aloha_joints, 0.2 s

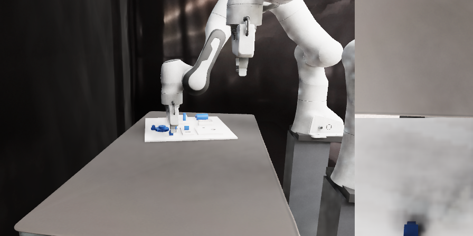R joints 10 37 0 -116 0 153 42, 578 -137 35, -1 0 -100, 25 -97 0, 24. L joints 1 -38 0 -159 -1 121 45, 331 255 315, 1 -2 -100, 3 -100 2, 78. Camera 381 1052 374, 14 -96 -23, -99 -15 0
[0.014, -0.668, 0.006, -2.774, -0.016, 2.116, 0.787, 1.00, 0.180, 0.646, 0.007, -2.027, -0.008, 2.664, 0.734, 0.31]

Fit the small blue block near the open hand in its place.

[0.014, -0.668, 0.006, -2.774, -0.016, 2.116, 0.787, 1.00, 0.178, 0.646, 0.009, -2.027, -0.008, 2.666, 0.734, 0.27]
